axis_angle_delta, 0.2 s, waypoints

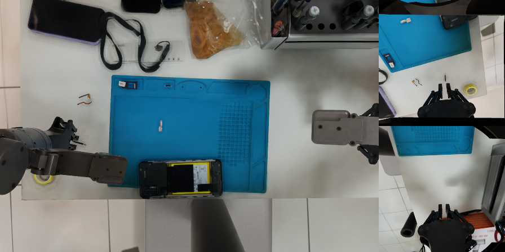R 290 -215 108, 1 5 -100, 100 -5 1, 10. L 275 286 44, 0 0 -100, -96 26 -1, 11. Camera 306 60 618, -1 1 -100, -1 -100 -1

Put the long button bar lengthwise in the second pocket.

right position: 0.0 0.0 0.0; rotation: -0.12 -0.50 0.86 0.1; gripper: 1.0
left position: -0.4 0.2 -0.2; rotation: 0.32 0.01 -0.95 1.3; gripper: 1.0
